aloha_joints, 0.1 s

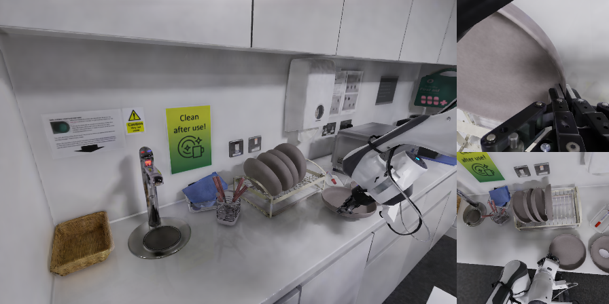R joints -25 -9 11 -153 74 175 -99, 466 -185 50, 55 -9 -83, -17 96 -22, 6. Camera 142 627 555, 75 -58 -33, -61 -79 0
[-0.432, -0.151, 0.198, -2.670, 1.288, 3.061, -1.733, 0.07]

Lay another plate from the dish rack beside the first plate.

[-0.395, -0.070, 0.170, -2.611, 1.520, 3.115, -2.021, 0.00]
